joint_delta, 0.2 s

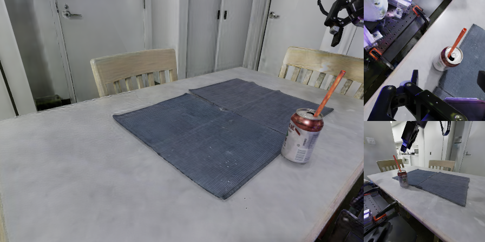R joints -13 -12 -19 -141 17 102 11, 322 -101 250, -20 53 -82, 80 57 17, 88. Camera 192 508 330, 66 -59 -48, -65 -76 4

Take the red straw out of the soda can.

R485497484472569499558500
